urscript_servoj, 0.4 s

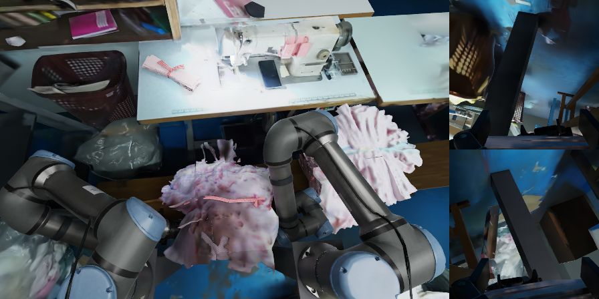R joints -74 -192 -128 34 151 96, 140 -143 -276, -38 80 -46, -90 -20 39, 88. L joints -29 -197 -113 -197 -75 151, 122 91 -271, -17 -83 -54, 96 -2 -26, 87. Camera 95 22 792, 38 -4 -92, -4 -100 3
servoj([-1.2906, -3.3497, -2.2365, 0.5854, 2.6364, 1.6834]) # right
rq_move(0) # right
servoj([-0.5138, -3.4381, -1.9660, -3.4330, -1.3089, 2.6381]) # left
rq_move(1) # left

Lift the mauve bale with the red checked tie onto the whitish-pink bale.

servoj([-1.3055, -3.3387, -2.2390, 0.5635, 2.6296, 1.6564]) # right
servoj([-0.4943, -3.4540, -1.9747, -3.4363, -1.3382, 2.6475]) # left
